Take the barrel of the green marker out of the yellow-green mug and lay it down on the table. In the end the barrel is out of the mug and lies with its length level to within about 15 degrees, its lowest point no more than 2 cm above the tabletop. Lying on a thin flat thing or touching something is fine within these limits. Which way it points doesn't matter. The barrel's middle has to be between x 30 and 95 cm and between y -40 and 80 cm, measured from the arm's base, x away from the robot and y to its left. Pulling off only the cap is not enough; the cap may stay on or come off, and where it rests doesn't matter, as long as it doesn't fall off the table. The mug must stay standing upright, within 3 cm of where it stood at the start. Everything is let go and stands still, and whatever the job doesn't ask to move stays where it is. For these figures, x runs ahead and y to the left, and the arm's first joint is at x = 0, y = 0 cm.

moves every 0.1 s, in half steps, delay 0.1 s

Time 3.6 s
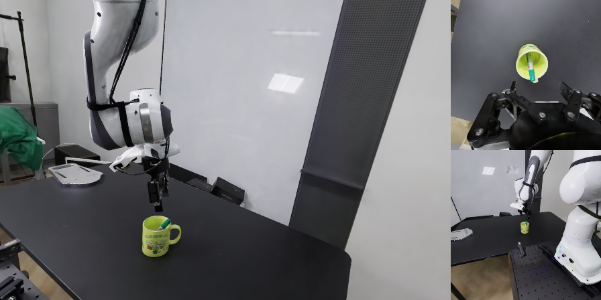C516 R466601419520598501496500600088e443450344

hold
hold
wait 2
R507514498499494499491
R513528498499490499491
R515544498500486500479
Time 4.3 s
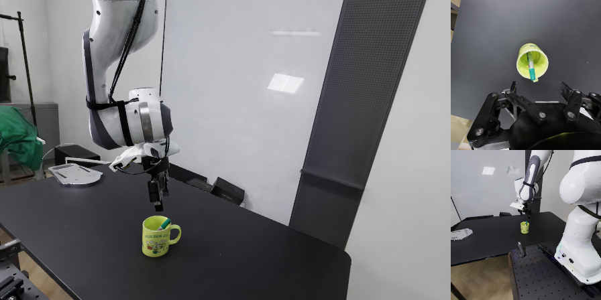C516 R467601418521598501494500600079e443450344

R514554502501486501488
R509554505500488503489
R506556508500490503491
R503552511500490503492
R504546517500490503492
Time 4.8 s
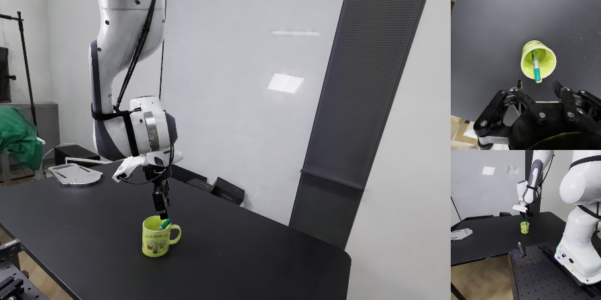C516 R469606416521598503486500599059e445452346

R505544518500492503495
R507542522499492501495
R508540521500494500495
R507538522
R505538521
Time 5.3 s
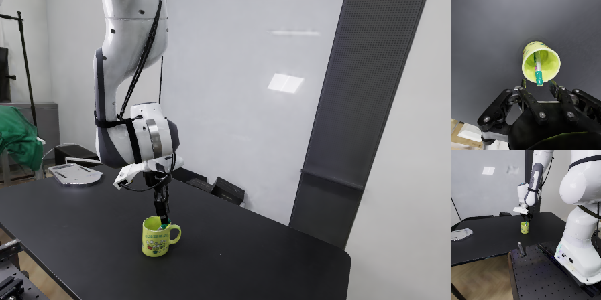C516 R470610416521598503483500598054e446454349

R504534520
R504530520
R505526518
R505524518
R504524517
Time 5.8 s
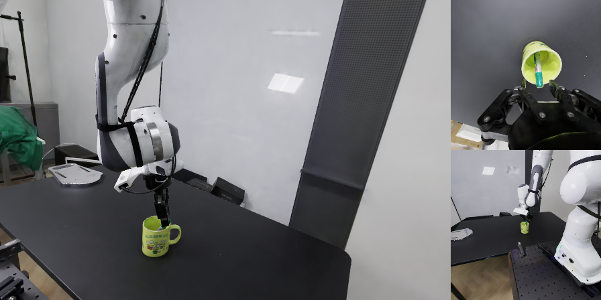C516 R470612416521598503482500598054e446456351

R502522515
R500518511
R502510507
hold
R501496499
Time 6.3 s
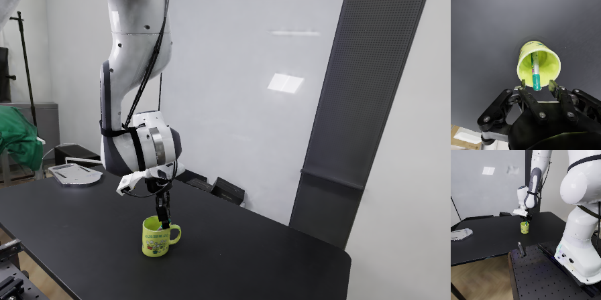C516 R470615419521598504482500598054e447458353

R498494496
R498494496
R498494496
R498494496
R498494496
R498494496
R498494496
R498494496
R498494496
R498494496
R498494496
R498496496
R498496496
hold
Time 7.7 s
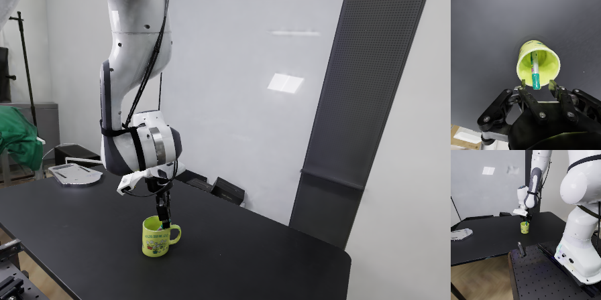C516 R470614418521598504482500598054e447458353

hold
hold
hold
hold
R500502500500500500460
R500502500500500500460
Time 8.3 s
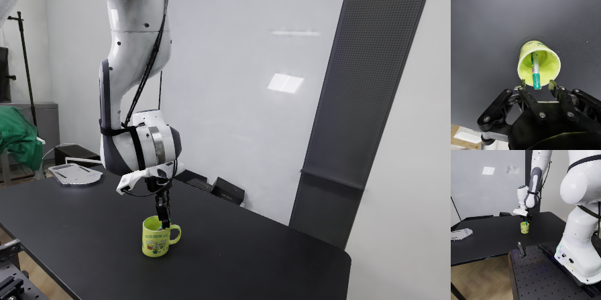C516 R470614418521598504482500598053e447458353

R500502500500500500460
R500502500500500500465
R500502500500500500481
R500502500500500500484
R500502500500500500484
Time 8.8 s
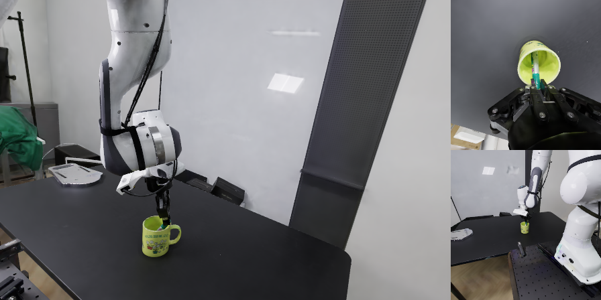C516 R470614418521598504482500598017e448457351

R500502500500500500484
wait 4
R509482502499500504490
R519460504499500507490
R533430503496500519490
R545404504494498527490
R554394498493496537490
R555396494493496543490
R546410491495498544490
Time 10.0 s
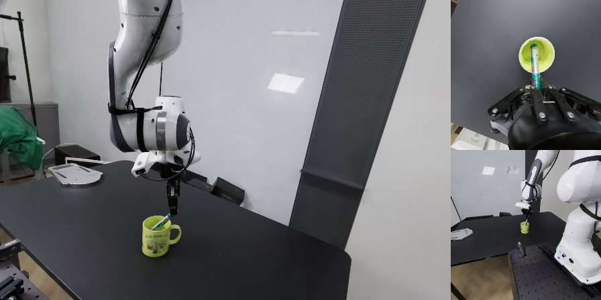C516 R477601418505600499483501598017e454453342

R538426494495498544490
R519454504499498534490
R505474513501496523490
R491488519503496514490
R484496520503498511490
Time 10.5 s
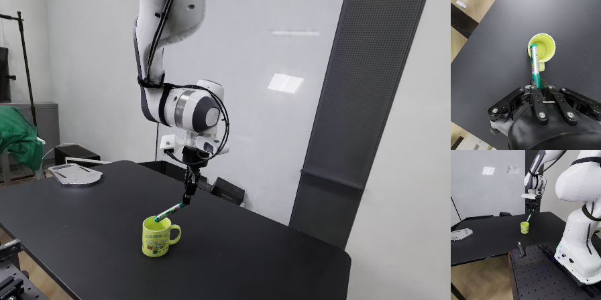C516 R484592414489599495483503598017e460450333

R487496520505498510490
R491498519505498510490
R498498517503498508490
R502500513503498506490
R505502510
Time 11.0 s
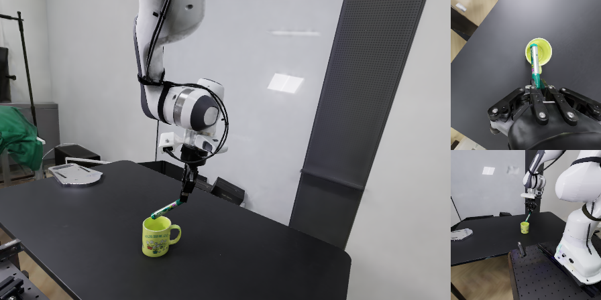C516 R482591416486599497481501598017e460450333

R503504506
hold
hold
hold
hold
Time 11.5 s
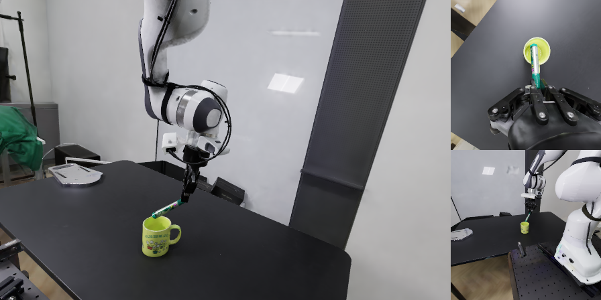C516 R482592417485599497481500598017e462451333

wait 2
R500498497
R500498497
R500498497
R500498497
R500498497
R500498497
R500498497
R500498497
R500498497
R509502476496502516490
R515506454493502531490
R524516435490500546490
R534528431492500553490
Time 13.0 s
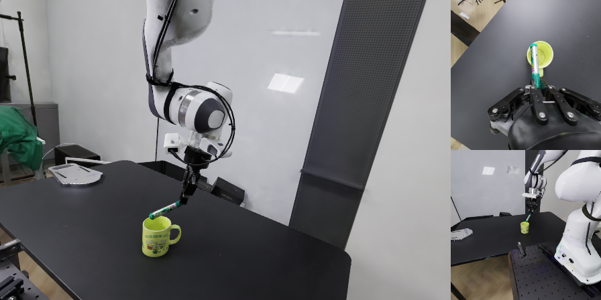C516 R482592411475597493482502598017e465452331

R532550442495500553490
R526570454496500551490
R517576470498502547490
R512588478499502540490
R512596484499502534490
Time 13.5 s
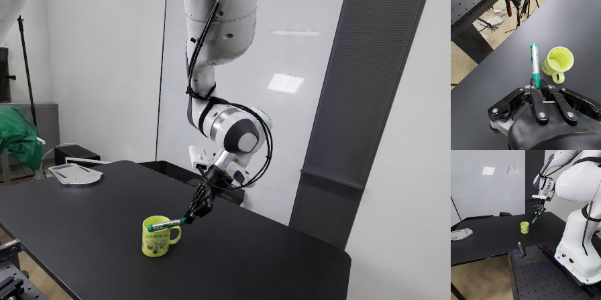C516 R488600397450586489481502598017e478461328

R512600484498500528490
R509580490499500521490
R508584494499500516490
R508590494498500511490
R510600493499498510490
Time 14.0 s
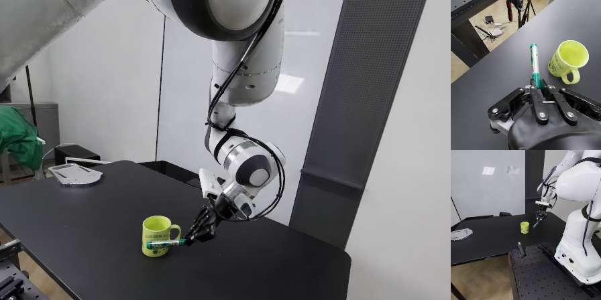C516 R489614394439579490483500599017e488474329

R508586494499496507490
R510596495499496504490
R507604498
R508590500497494500490
R506584500497494497490
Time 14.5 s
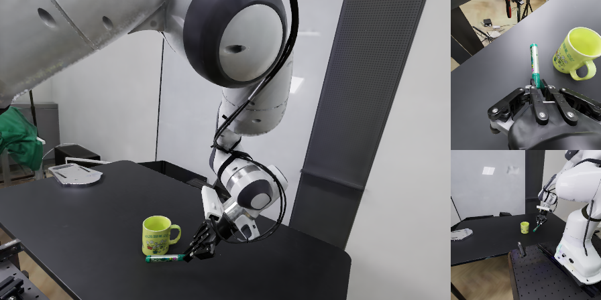C516 R489626393436576491484499599017e493484331

R507578501497494497490
R507560498497494497490
R507546498497494497490
R507536495497496497524
R508530494498496496524
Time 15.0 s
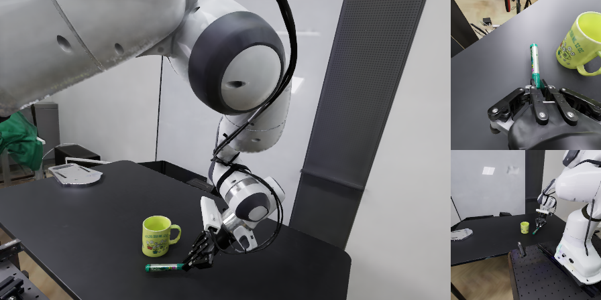C516 R489632394435576490484499599017e494490333

R505528491497494497524
R504528493497494497514
R503526494
R500520497
R500512500
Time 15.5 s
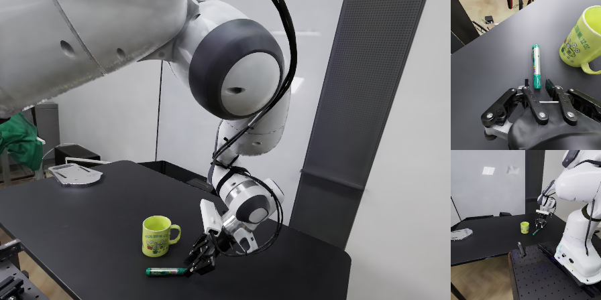C516 R490635393437576488481500598041e495492333

R501504501
hold
R503496500
R501496499
R499496499
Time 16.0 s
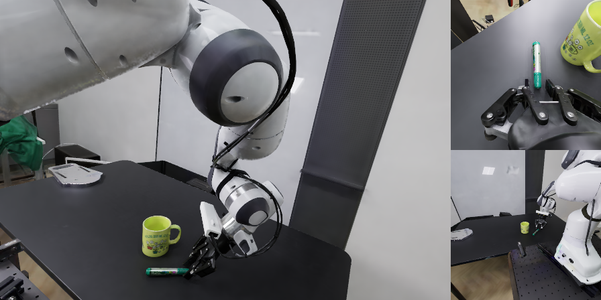C516 R490636394437576488481500598041e495493334

R504470498500502500528
R511444500500502500528
R518404501500500500540
R520370499499502501528
R515354498499502501520
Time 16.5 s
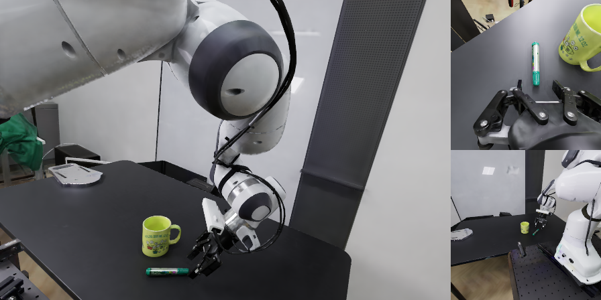C516 R493630395438577487480500598080e494489333

R508352494499504501507
R495378490500504503506
R485404489500506506500
R478438488500506506500
R477464490500508506500
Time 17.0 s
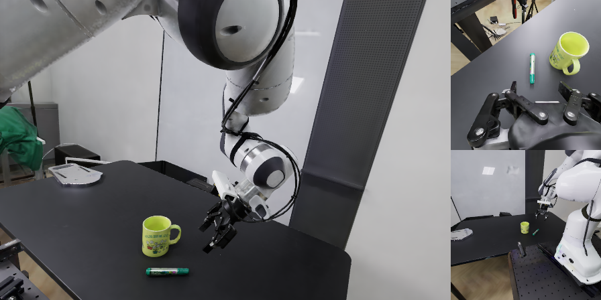C516 R498610395440578486478501598088e490478330

R476478491502508507500
R476482494502508507500
R479482497502508507500
R482480499503508506500
R486482498502506504500
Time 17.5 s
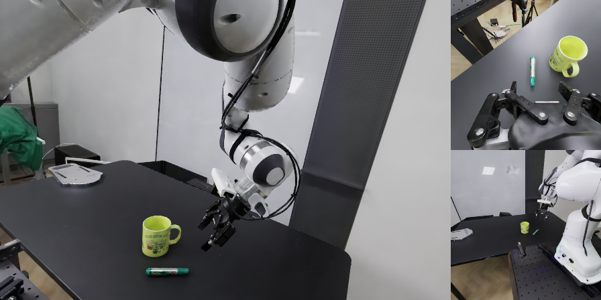C516 R496610395438577487480501598088e489476329

R493484496
R496490496
R497496500
hold
R500504503
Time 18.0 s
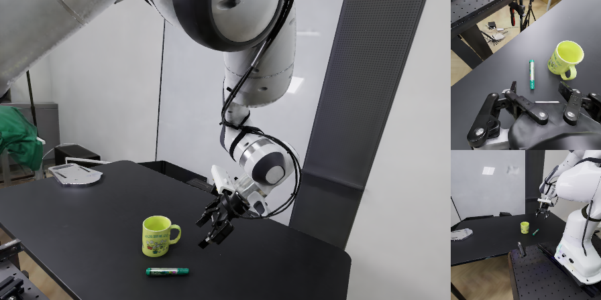C516 R495607394437576488482500598088e489474327

R502504504
R503504503
R503504503
R503504503
R503504503
R501504501
R501504501
R501504501
R501504501
R501504501
R501504501
R501504501
R501504501
R501504501
R501504501
R500504503
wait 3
